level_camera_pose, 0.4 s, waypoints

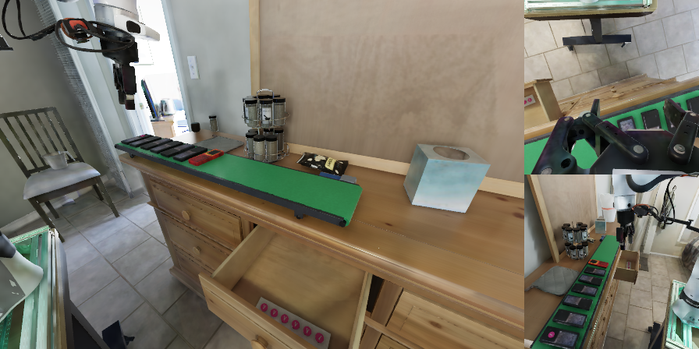R -377 88 586, -18 98 -10, -64 -4 77, 88. Camera 335, -2 47 88, 100 4 0
R406522396482598490436496577088

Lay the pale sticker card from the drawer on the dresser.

R451539383490599488476509597088
